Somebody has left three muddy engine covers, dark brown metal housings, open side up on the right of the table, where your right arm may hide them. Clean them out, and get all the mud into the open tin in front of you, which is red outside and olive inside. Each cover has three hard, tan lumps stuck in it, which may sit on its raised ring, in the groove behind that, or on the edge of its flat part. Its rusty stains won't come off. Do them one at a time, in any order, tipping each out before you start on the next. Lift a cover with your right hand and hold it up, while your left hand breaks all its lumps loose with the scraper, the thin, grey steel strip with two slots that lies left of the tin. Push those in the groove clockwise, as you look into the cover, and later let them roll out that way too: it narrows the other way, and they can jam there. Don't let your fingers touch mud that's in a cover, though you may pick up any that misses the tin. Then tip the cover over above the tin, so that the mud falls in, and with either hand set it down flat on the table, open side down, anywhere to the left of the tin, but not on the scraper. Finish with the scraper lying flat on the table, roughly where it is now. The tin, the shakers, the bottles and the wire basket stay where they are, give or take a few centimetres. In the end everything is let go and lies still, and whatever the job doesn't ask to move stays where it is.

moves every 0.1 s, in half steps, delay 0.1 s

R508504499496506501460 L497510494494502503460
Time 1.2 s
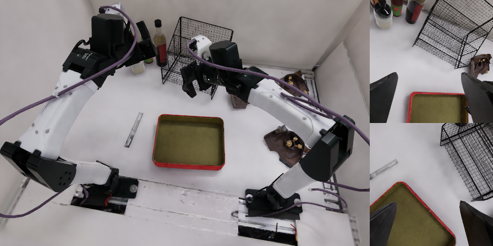C560 R508646379444553563575501566091 L467623390519545587592461500092

R515506495494510499460 L494522491491502508460
R533514490486522498460 L488548478480506515463
R550522485481534497487 L483570468471508523490
R566524483477544496491 L475590462463510531494
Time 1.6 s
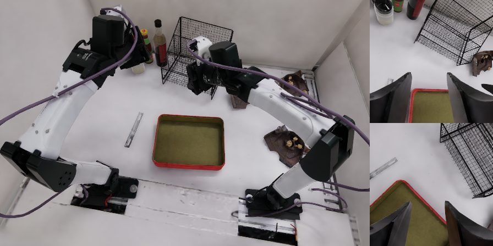C560 R509647378446556563578503563045 L466626388519549585593464500048

R576520481477548496500 L473598458457512534500
R566506485484542499500 L476582466464510526500
R569506486486544498500 L474584464462512527500
R572512484485546496500 L473586460462512527500
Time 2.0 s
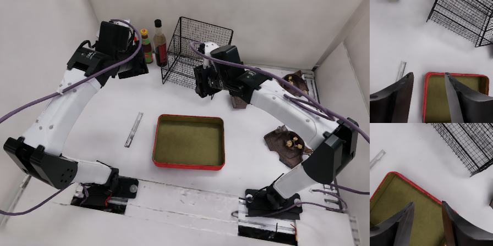C560 R517652376460564565588507547041 L464637383516565574597476501045

R562512485487540496500 L476572466467512522500
R568514484487544496500 L476580464463512522500
R572514484487546494500 L473582460461514523500
R567510487489542496500 L476570466467512520500
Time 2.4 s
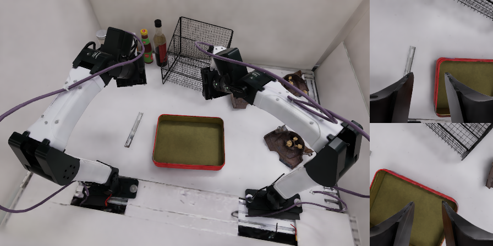C560 R524655374473570566595508531041 L461648378512578562599485499045

R571512486491546493500 L475578460463514520500
R574514483491548493500 L475580458461516519500
R568512482493542493500 L476568464464514516500
R574514481493546493500 L475574460460514517500
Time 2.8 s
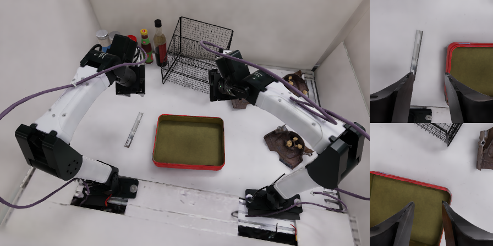C560 R531658372487575565599507513041 L458659374508588547600494495045

R578514481494548491500 L475576458460516515500
R570512484496544490500 L477568459464514514500
R576514481496546488500 L474574456460514513500
R580514480498550488500 L474576454457516511500
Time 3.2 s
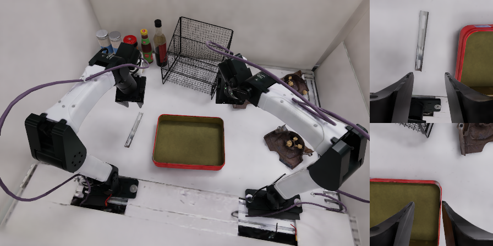C560 R539661370501578563600504494041 L455669369504595531600499490045

R574512481498544490500 L475566458463514510500
R580512480500546488500 L474572454459516509500
R584514480502548486500 L474572452457516509500
R576510481502544486500 L477562457463514506500
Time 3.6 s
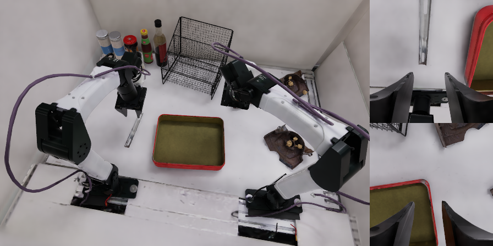C560 R547665368515579559597500475041 L452680364501599514599501485045

R585514477503548483500 L474568452459514507500
R593516476505554481500 L475570449456516505500
R606524470506558477500 L478560455460514505500
R614524469508562472500 L481550461466512504500
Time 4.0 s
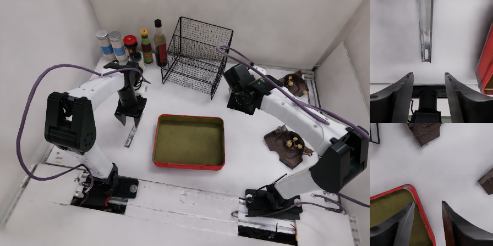C560 R556669366531579554590495456041 L449691359498600496598501479045

R616522468511560470500 L487524474480508501500
R616518468515560469500 L491508485490506500500
R591508475514544473500 L494500491494504499500
R589506475515542471500 L494500491494502499500
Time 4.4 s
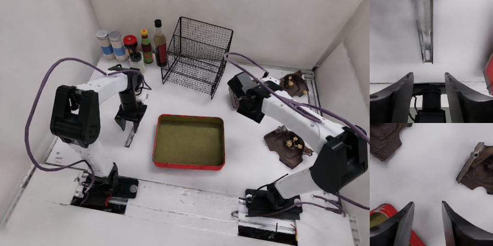C560 R570675362551574544574487434041 L448695357497599487597500476045

R593504476519540468500 L494500489494502499500
R585502477515536471500 L494500489494502499500
R591506476519536468500 L496500488494502501500
R586502481521534468500 L496500490494500501500
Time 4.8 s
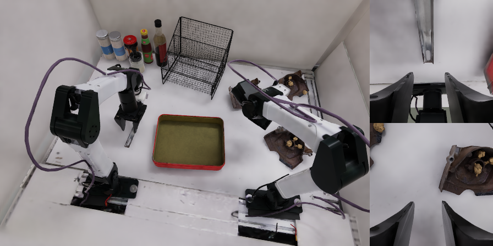C560 R580679359565567537560484422041 L447695357497599487597499475045

R582504480521530468500 L498500488494500501500
R571506486521528468500 L498500490
R558504494521522470500 L499500492
R550504496520520472500 L499500494
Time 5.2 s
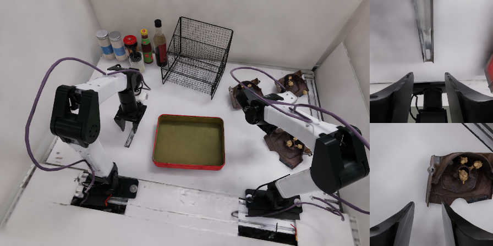C560 R589683356576558531548483414041 L447695356497599485597499475045

R546506496516518473500
R540504497514516475500
R532498497510510478500
R528498497509508480500
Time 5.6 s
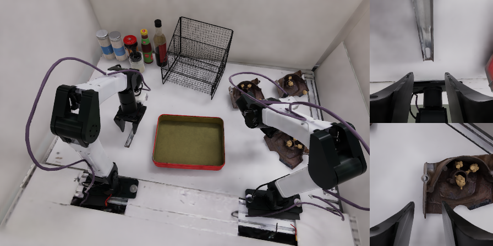C560 R593686355581551528540486410041 L447695355497599484597499475045

R524498496509508478500
R524502496507508479500
R523506494507508479500
R521500494505506479500
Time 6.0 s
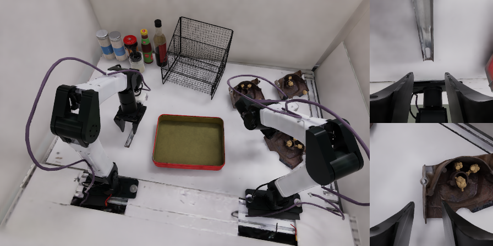C560 R594688355584548527537488408041 L447695355497599484597499475045

R520494497505504481500
R518488497503504483500
R518486497502502486500
R515486495500502486500
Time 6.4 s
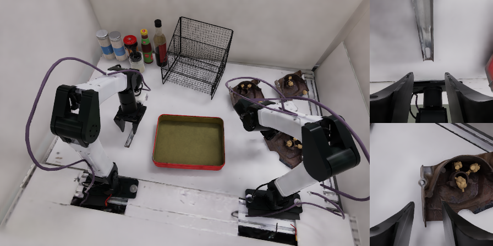C560 R595690355585545526534489407041 L447695355497599484597499475045

R515486495499500484500
R513486496498500486500
R512488496498500488500
R509492494497500492500
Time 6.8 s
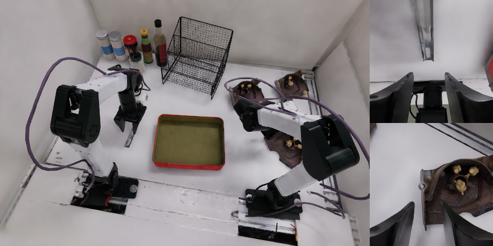C560 R596689356587542526533489406041 L447695355497599484597499475045

R504496497
hold
hold
hold
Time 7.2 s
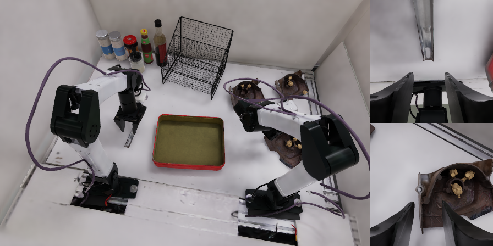C560 R597688355588539526533487406041 L447695355497599484597499475045

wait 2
R501510504 L499512504
R501518508 L499526506
R506532513502500500500 L500546510
R509540515 L498556514
R511540514 L499554518
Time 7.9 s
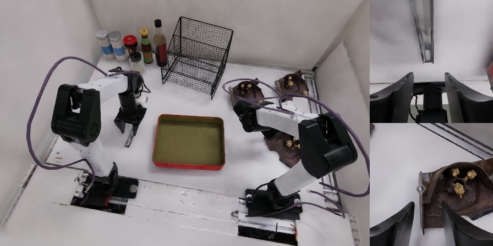C560 R597690355588539525533486407041 L447699354496598482597499475045

R511534516 L501544520506500499500
R509528517 L502534522508500499500
R511526514 L503528518508500499500
R508524513 L503524516
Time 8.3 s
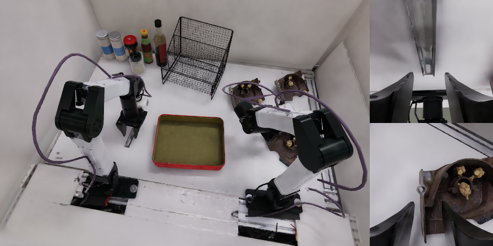C560 R599695357589539525533486407041 L447705355497598482597499475045

R508520511 L500524512
R508518511 L500524512
R508516509 L500526510
R508514509 L500522510
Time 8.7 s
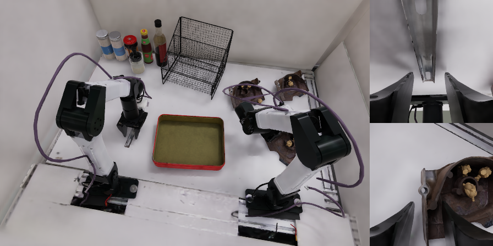C560 R600698358588539525533486407041 L447707355497599483597499476045

R505510507 L500516512
R505506505 L502512512
R505502503 L502510510
R504502501 L500510510
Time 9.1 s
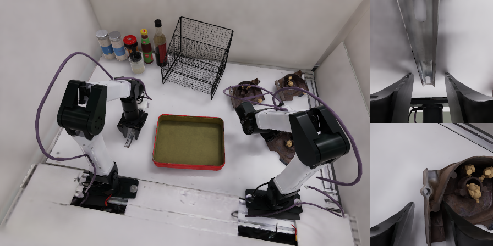C560 R600699358588539526533487407041 L447709355497599483597499476045

R504502499 L500510510
R504502499 L499508508
L499508508
L499508506
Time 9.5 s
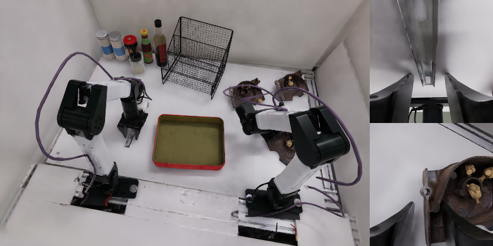C560 R600700358588539526533487407041 L447709355497599483597499476045

L501508506
L501508506
L501508506
L501508506
